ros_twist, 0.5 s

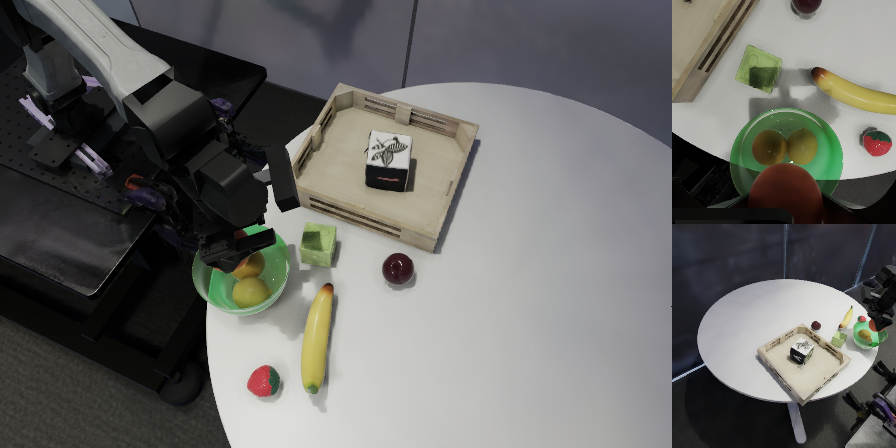R 413 -141 134, 21 10 -97, 59 -81 4, 66. Camera 708 -401 770, -21 48 -85, 92 40 0

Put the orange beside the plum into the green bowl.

twist: {linear: {x: -0.013, y: -0.011, z: -0.070}, angular: {x: 0.03, y: 0.08, z: 0.00}}
gripper: {position: 0.026}
